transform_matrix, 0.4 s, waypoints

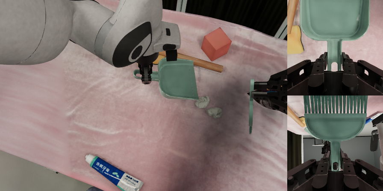R 519 -168 219, -15 94 -30, -99 -14 5, 19. L 504 136 151, 4 -3 -100, -92 -40 -3, 28. Camera 87 -14 840, 44 17 -88, 36 -93 0
right matrix: -0.006 -0.989 -0.146 0.519 -0.304 -0.138 0.943 -0.168 -0.953 0.050 -0.300 0.219; gripper: 0.019
left matrix: 0.396 -0.917 0.043 0.504 -0.917 -0.397 -0.033 0.136 0.047 -0.027 -0.999 0.151; gripper: 0.028

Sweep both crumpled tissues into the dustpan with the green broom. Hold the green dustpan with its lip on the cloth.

right matrix: 0.001 -0.994 -0.114 0.556 0.003 -0.114 0.994 -0.160 -1.000 -0.001 0.003 0.186; gripper: 0.000
left matrix: 0.112 -0.994 0.001 0.519 -0.993 -0.112 -0.039 0.147 0.039 0.003 -0.999 0.093; gripper: 0.000
